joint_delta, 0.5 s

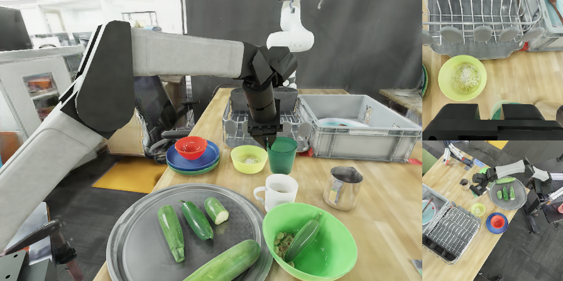R joints 8 143 134 -49 -14 -37, 574 95 130, 48 30 -82, 71 -69 16, 4. Camera 242 -279 405, 37 81 -46, 90 -43 -5

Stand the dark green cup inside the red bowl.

R500485487504500500496
